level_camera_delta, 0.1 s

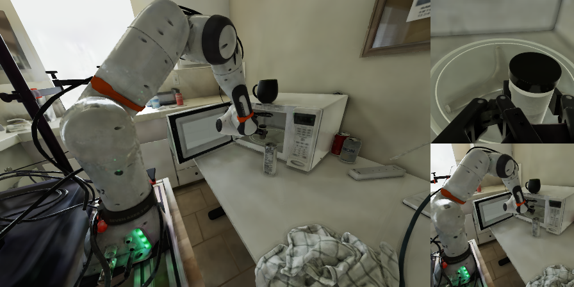R 273 352 894, 81 34 49, 52 0 -86, 44. Camera 468, -4 42 91, 100 9 0

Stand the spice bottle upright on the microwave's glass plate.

R507506507499500500460
